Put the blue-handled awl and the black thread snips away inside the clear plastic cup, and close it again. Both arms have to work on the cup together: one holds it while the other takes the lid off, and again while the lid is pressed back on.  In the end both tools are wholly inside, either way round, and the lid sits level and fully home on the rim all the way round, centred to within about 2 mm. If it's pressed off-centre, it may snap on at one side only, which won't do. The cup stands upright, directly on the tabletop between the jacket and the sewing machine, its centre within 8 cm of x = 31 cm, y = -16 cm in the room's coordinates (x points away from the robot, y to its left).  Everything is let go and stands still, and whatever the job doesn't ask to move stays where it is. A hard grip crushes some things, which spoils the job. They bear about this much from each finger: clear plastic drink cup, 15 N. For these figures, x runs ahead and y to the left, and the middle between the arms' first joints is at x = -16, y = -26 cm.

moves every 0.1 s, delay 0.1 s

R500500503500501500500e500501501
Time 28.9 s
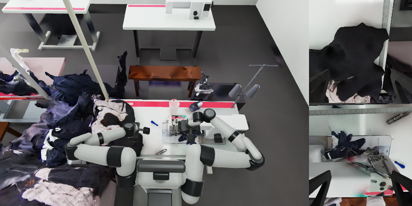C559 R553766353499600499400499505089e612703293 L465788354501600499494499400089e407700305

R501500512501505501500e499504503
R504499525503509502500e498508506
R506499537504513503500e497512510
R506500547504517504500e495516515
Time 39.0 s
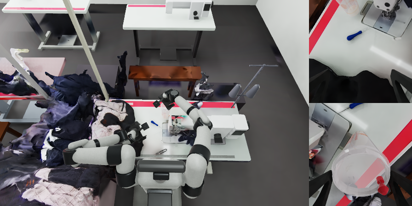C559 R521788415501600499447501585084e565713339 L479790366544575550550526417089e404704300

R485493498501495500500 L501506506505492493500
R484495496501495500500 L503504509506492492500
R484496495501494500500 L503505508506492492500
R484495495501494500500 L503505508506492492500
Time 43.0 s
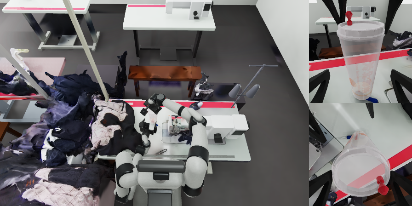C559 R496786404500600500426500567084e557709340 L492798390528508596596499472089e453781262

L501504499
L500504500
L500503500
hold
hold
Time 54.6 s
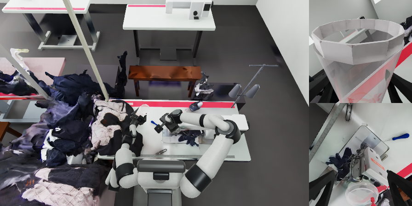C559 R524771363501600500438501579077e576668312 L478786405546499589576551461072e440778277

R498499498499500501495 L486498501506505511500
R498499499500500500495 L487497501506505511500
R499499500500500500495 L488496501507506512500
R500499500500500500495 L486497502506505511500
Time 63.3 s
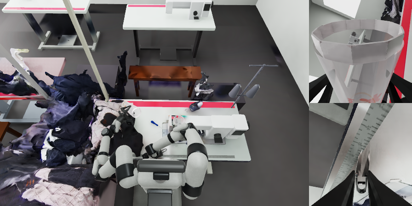C559 R508832335525596511460500591019e549726337 L459783406568503573527592472072e422766289

R501483503
R502483503e499481504
R503488503e497484503
R500494505
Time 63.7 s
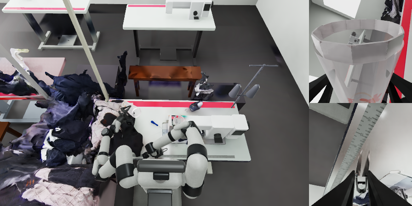C559 R509826336526596510461501592019e549722338 L459783406568503573527592472072e422766289

R498498501
R498498500
R498498500
R499498500
hold
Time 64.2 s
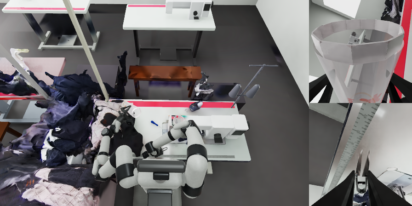C559 R509825336526596511461500592019e549720338 L459783406568503573527592472072e422766289

hold
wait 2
R499500503500499501490e501498500
R495498511501497504490e503492501
R492493523504494507490e505484501
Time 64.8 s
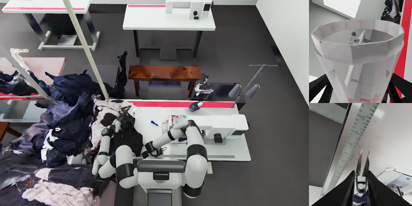C559 R507825337523597512459499591019e549719338 L459783406568503573527592472072e422766289

R492488533506492508490e508476501
R491482539507488509490e510469500
R488476541507484510490e512464498
R488469540507480509490e512459496
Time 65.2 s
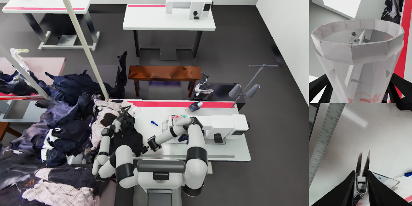C559 R502820348509597520449487585019e551711338 L459783406568503573527592472072e422766289

R491464536507477506490e512457493
R494461529506475503490e511456489
R498460522506474500490e510457486
R503462516506475497490e509459484
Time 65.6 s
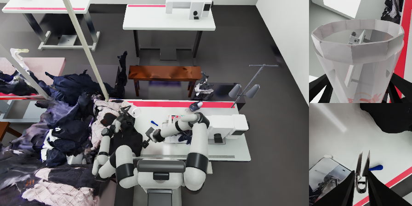C559 R494804362487595528423472558019e555692335 L459783406568503573527592472072e422766289

R508465510505476495490e508463483
R511470506505479493490e506467483
R514475505505483492490e505473484
R512482503503487493490e504481488
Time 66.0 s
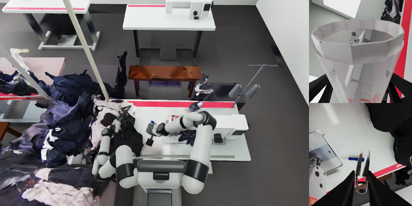C559 R495791364483594529407475527019e558678329 L459783406568503573527592472072e422766289

R510490503502493495490e503489492
R507496503502498497490e502496497
R505500501
R505501501
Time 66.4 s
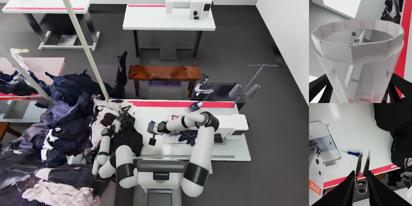C559 R497787364485594530404479518019e558674326 L459783406568503573527592472072e422766289

R505501503
R505501503
R503500502
R502500501
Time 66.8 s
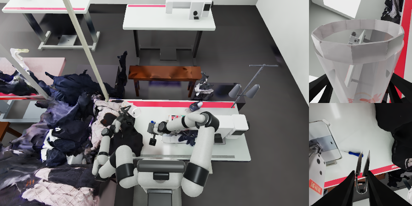C559 R498787364485594530404479518019e558674326 L459783406568503573527592472072e422766289

hold
R497499502500497500490e499500500
R488495506502491501490e497500501
R476490511504483502490e493500502
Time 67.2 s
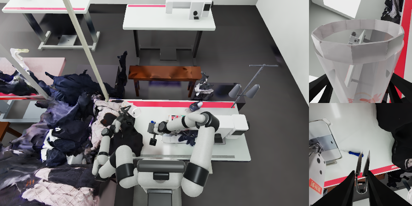C559 R498787365485594530403480515019e558674326 L459783406568503573527592472072e422766289

R467486513506475503490e488499503
R460482512507469502490e484499503
R466483510507468499490e483498503
R473483510506468496490e483498502
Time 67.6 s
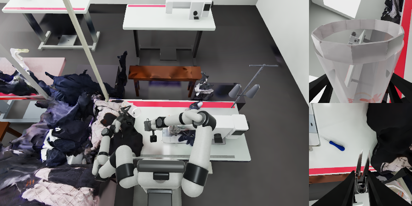C559 R488783370474592530404481478019e554674327 L459783406568503573527592472072e422766289

R481486509505470492490e483498502
R488487510505474491490e483499501
R494489509504479491490e486498501
R498491507503485492490e489499500
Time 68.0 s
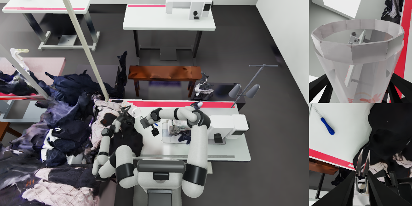C559 R484778375475593526419495441019e549673328 L459783406568503573527592472072e422766289

R497494505502491495490e492499500
R495496500500496499490e495500500
R495497498
R495497498
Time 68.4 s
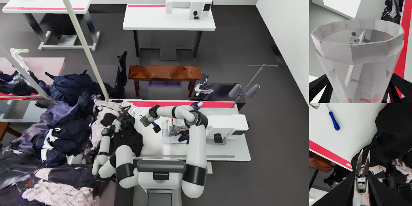C559 R484777377479594525426501433019e546673328 L459783406568503573527592472072e422766289

R495497498
R495497499
R495497499
R496498499
R498499499
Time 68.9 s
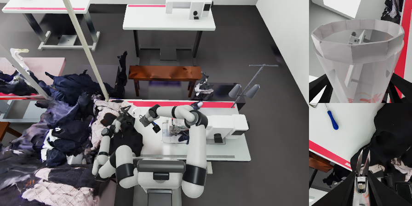C559 R484776377478594525426501433018e546673328 L459783406568503573527592472072e422766289

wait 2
R497501503e497502502
R492504510500499499490e491508506
R484508519e484516510
R478513523e479523513
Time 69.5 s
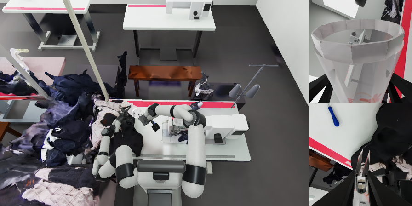C559 R481776380479594526427502432018e543675329 L459783406568503573527592472072e422766289

R475516521e476527513
R473515518e475527510
R475514514e476525507
R480512509e480520504
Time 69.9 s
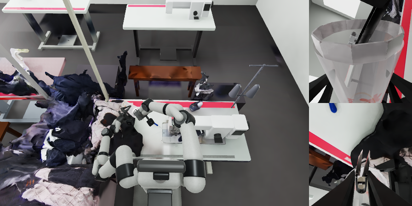C559 R472780391479594526427502432018e534684333 L459783406568503573527592472072e422766289

R487509503e488513502
R494506499e496506501
R499504499
R502503500
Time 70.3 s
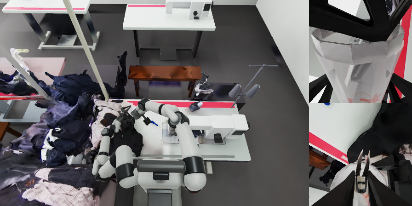C559 R467782393478594525427502431018e529689334 L459783406568503573527592472072e422766289

R501502500
R501502500
R501502500
hold
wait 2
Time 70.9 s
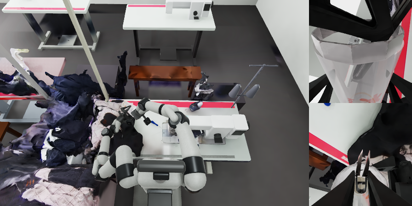C559 R468782393478594525427502432018e529689335 L459783406568503573527592472072e422766289

hold
R500500500500501501514
R500500500500501501511
R500500500500501500508
hold
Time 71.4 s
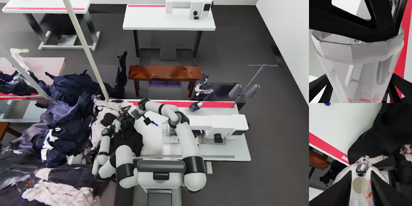C559 R468782393478594525427501432028e530689335 L459783406568503573526592472072e422766289

hold
hold
R504497496
R507494493
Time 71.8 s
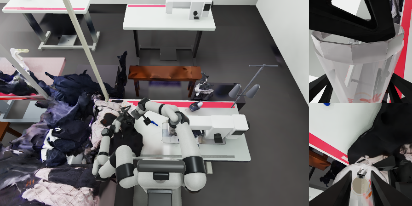C559 R468782392478594525427501432028e530688335 L459783406568503573526592472072e422766289

R510490494
R511490498
R511490498501500500512 L498499497500496499500
R511491497501500499512 L496499495499493499500
